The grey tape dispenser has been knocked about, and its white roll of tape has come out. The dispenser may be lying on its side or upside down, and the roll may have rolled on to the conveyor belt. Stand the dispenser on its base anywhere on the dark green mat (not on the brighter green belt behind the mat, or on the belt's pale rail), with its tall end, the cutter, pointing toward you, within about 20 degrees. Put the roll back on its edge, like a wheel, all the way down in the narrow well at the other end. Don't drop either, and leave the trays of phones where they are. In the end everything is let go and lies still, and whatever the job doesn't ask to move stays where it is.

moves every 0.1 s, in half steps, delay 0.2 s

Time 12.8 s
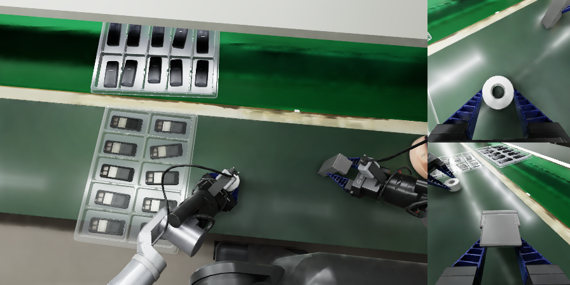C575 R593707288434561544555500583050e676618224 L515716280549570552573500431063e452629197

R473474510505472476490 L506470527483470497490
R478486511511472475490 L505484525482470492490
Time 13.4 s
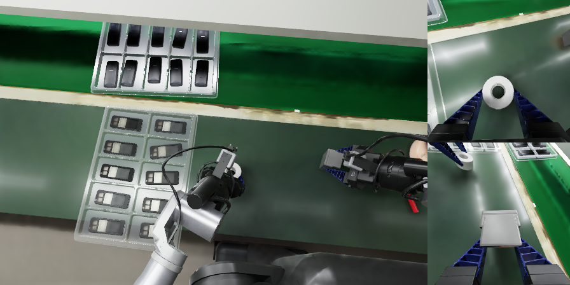C575 R588703291443576531527482594050e673614237 L516710286536580548590484460063e464641195

R477494507511472475490 L505490523480470492490
R479494507511472473490 L505490523480470492490
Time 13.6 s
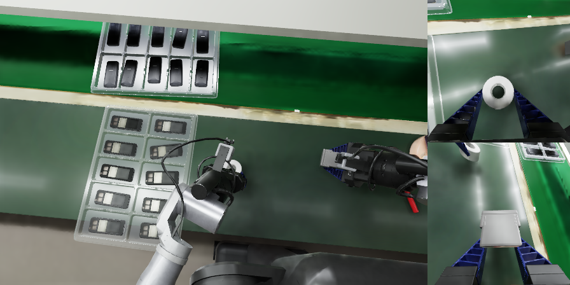C575 R587703292447579530519477595050e672614239 L516710287534582546592479468063e466644198

R479494508511472473490 L505492523480472492490
R477496507511470475490 L503496522480472492490
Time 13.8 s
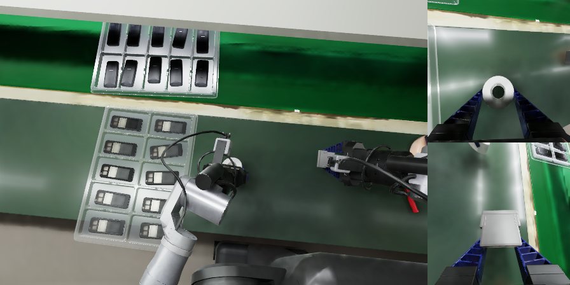C575 R586703293452583528507473596050e669615244 L516709289532585543595475481063e469647201

R479496508511470475490 L504494520480472492490
R484496510511472473490 L504494520478470492490
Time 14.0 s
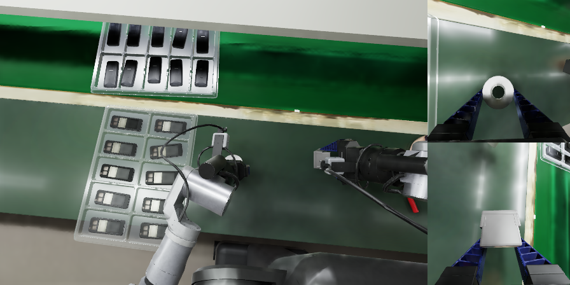C575 R583702294459587526491468594050e665615249 L517709292529588538595470496063e472650207

R484496512513474473490 L505494522478470492490
R482498510513474473490 L505494522478472492490
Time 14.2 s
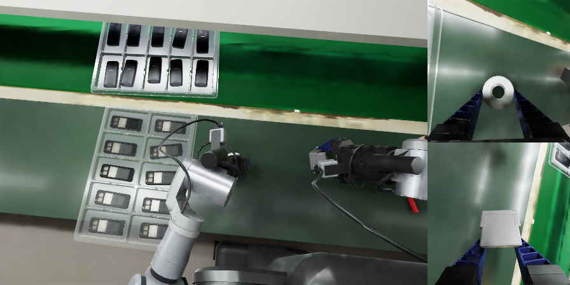C575 R582702294465590525479466592050e661615254 L517708293528590534594468509063e474652212

R483498508511472473490 L504496520478472492490
R484496510511472473490 L505496522480472492490
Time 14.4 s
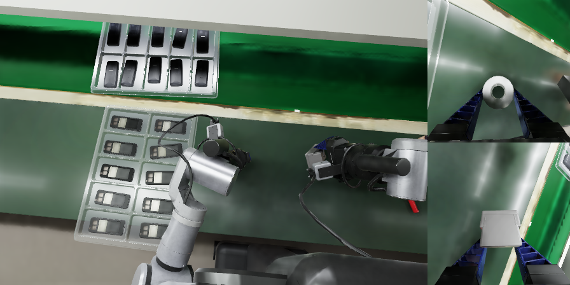C575 R580703295472592526467465588050e656615258 L517707295527592529592467522063e477654217

R486498511513474473490 L504496520478470492490
R484498512513472473490 L504496520478470492490
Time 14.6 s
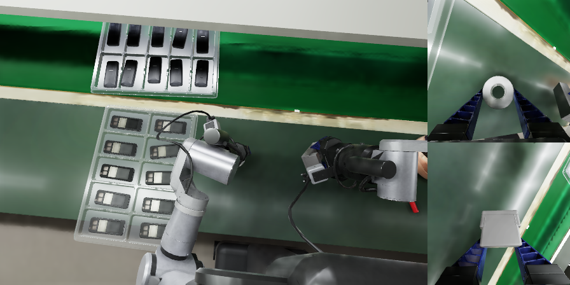C575 R579702296478594527455466583050e652615262 L517707297526593525588466534063e479655222

R486498511510472471490 L506494519478472490490e490490551
R486496513510474471490 L506494517478472490490e482484551
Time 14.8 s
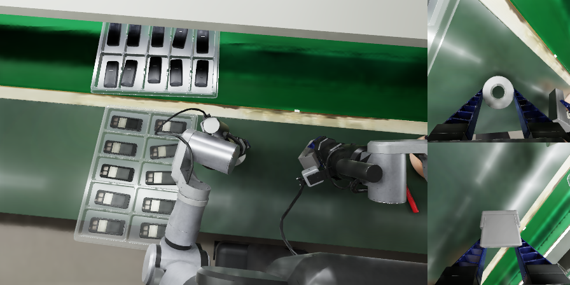C575 R578702297483594528447467578050e648614264 L517707298526594521584467543063e481655225

R486498511511474473490 L500498518478472494490
R486498511513472473490 L506498517478472492490
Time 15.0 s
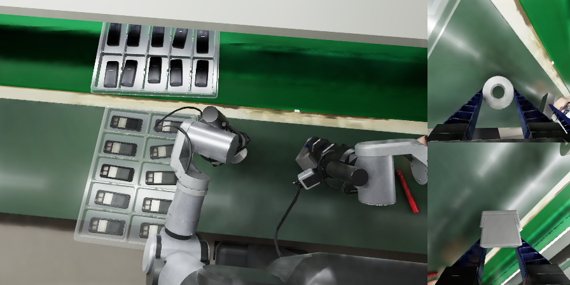C575 R576702298492595531434471569050e640614268 L518706300528595516576469557063e480654232

R486498511512472471490 L504496520478472492490e493484546
R486496511512474471490 L504496518478472492490e483478546
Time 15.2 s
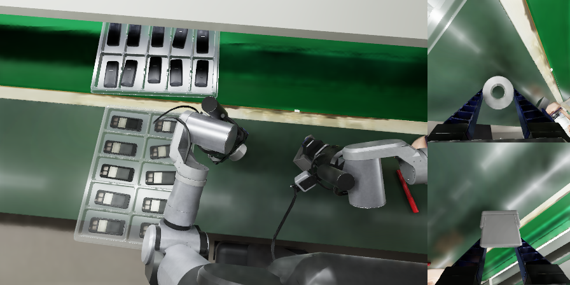C575 R575702298496594533427475563050e636614270 L518706301528595512570471565063e480653235

R486496513513474473490e447504509 L500498518476472495490
R486498513511474473490e448502507 L505498515476472493490
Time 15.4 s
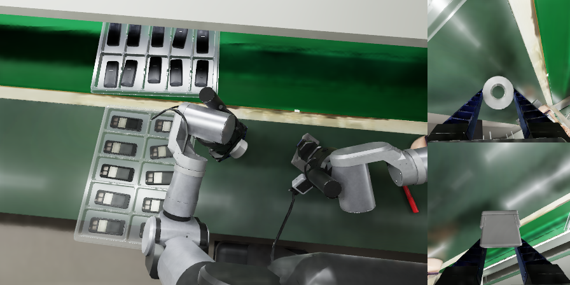C575 R573702299504593538417482553050e629614272 L519705304530595506560476576063e480651241

R488500511511474473490 L506494517478470490490
R486500513513474473490 L506496517478470490490e485476536
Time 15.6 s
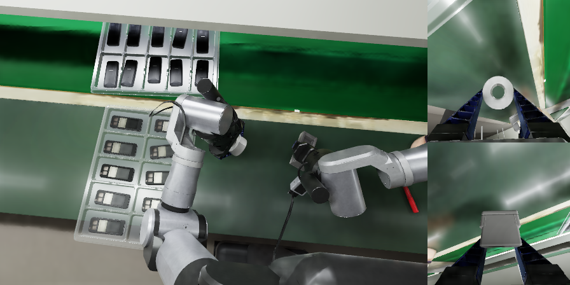C575 R572702300507591541412486546050e625614273 L519705305532595502553480582063e480650244

R486524513512478479490 L504496518480474492490e477472536
R486540513512484487490 L499500513483480497490
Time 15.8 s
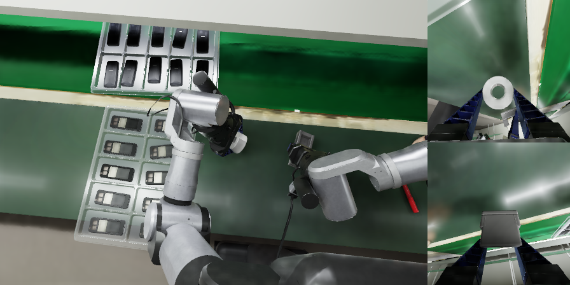C575 R570703301513588546406495535050e618614273 L520703307537593498540487591063e480648248

R493544508509490492490 L504500509485482497490
R497526503505494495490 L503500505491490498490
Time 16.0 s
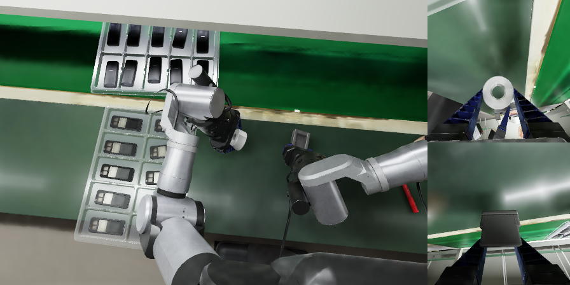C575 R568707303514585551404498529050e614616272 L520703309538593495533492594063e479646251

R498520502503496497490 L503498503495494497490e476480511
R497520505504496499490 L502500502495494497490e470478511
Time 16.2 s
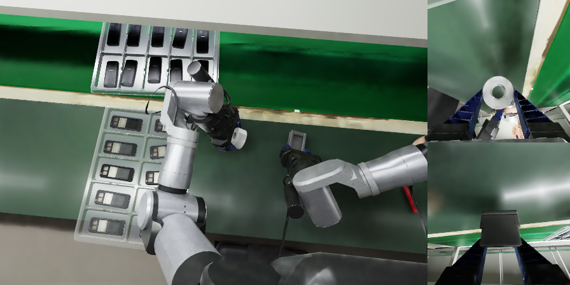C575 R568709303514584552404499527050e612618272 L520703309538592494529495596063e479645252

R498522502e503528487 L496504501494496501490
R498518502502498500490e505528487 L502502500496496499490
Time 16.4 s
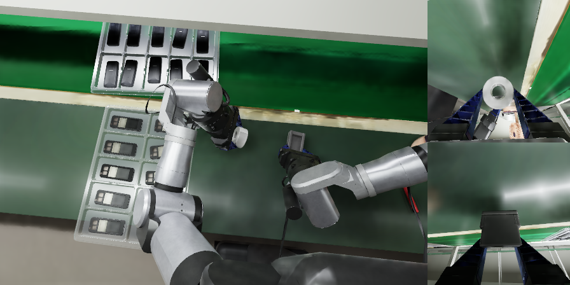C575 R567712303513583554403499525050e611620271 L520703310540591493526496596063e476643253

R498516500502498500490 L502500502498496498490
R497512503 L502500502498496498490e483484508
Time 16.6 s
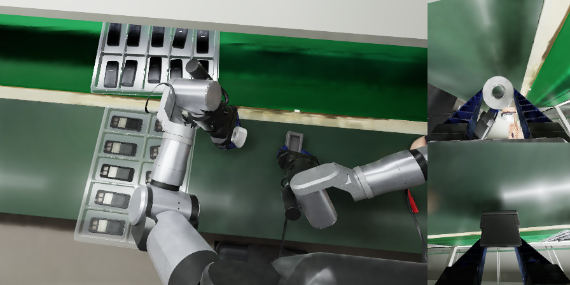C575 R567713304513583554403499524050e612622270 L520703310540591492525497597063e475643254

R497514503502498498490 L502502502495496497490e479482508
R498514502503498497490 L496504501
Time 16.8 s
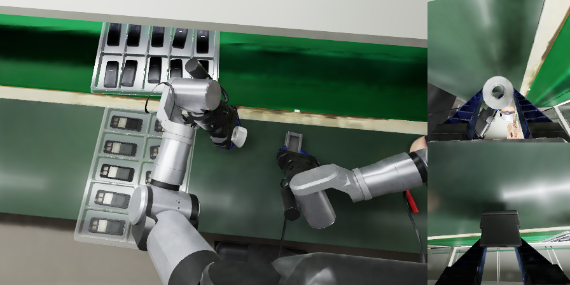C575 R566715304512583555403499523050e611624269 L521702310542591492523498597063e474641254

R498510500
Re507512494
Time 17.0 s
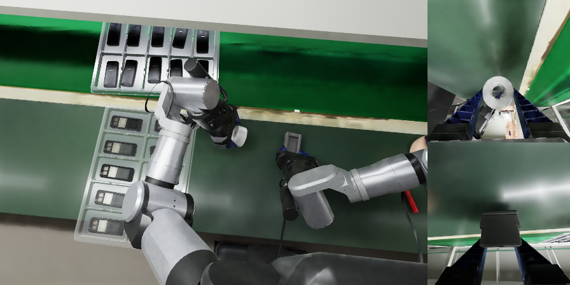C575 R566717304513582556403500523050e611625268 L520703310542590491522499597063e473640255

Re509508496
hold
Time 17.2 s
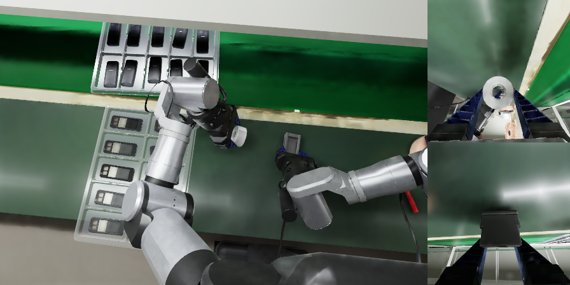C575 R566717304512582556402500522050e611626267 L520703310542590491522499597063e473640255

R505498503
R505498503
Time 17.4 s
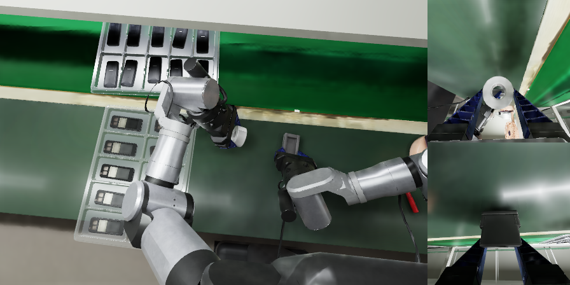C575 R566718304512582556402500522050e611626267 L520703310542590491522499597063e473640255

R503498503
hold
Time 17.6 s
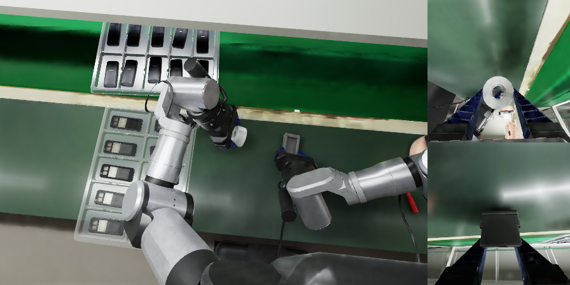C575 R566718304513582556403500522050e611626267 L520703310542590491522499597063e473640255

hold
R500504500
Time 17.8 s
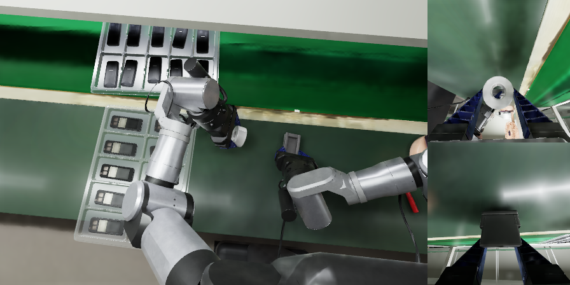C575 R566717304513582556403500522050e611626267 L520703310542590491522499597063e473640255

R500510500
R500512498
R497508495
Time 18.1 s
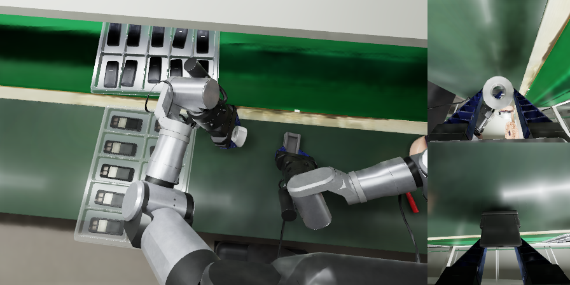C575 R567718304513582556403500523050e611627267 L520703310542590491522499597063e473640255

R497504497498498502522 Le488488502
R497504497498498502522 Le488488502
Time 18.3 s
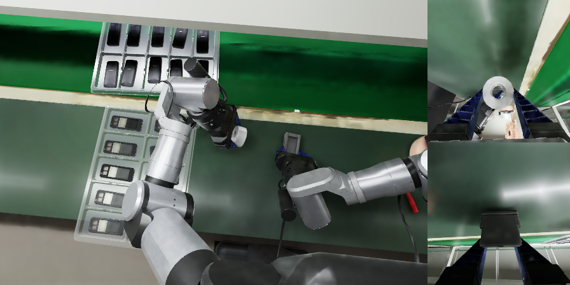C575 R566719304513582556403500522050e611627267 L520703310542590491522499597063e473640255

R499502496500500500519
R499504496
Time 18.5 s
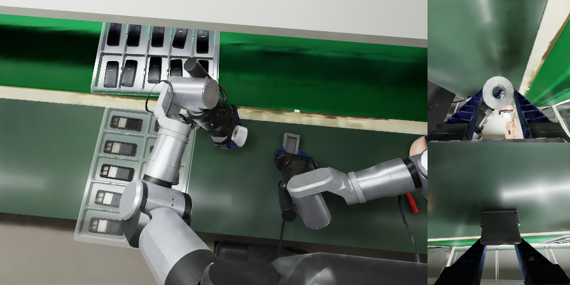C575 R566719304512582556402499522060e611627267 L520703310542590491522499597063e472639255

R499504496
hold
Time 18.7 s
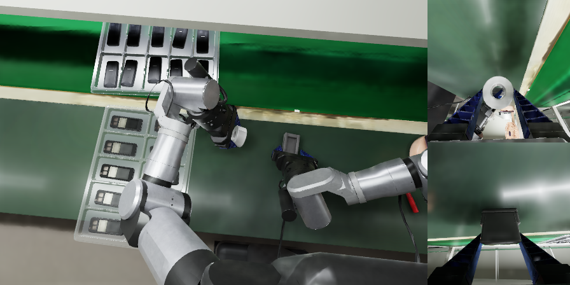C575 R566719304512582557402499522071e611627267 L520703310542591491523499597063e472639256

hold
L516502499
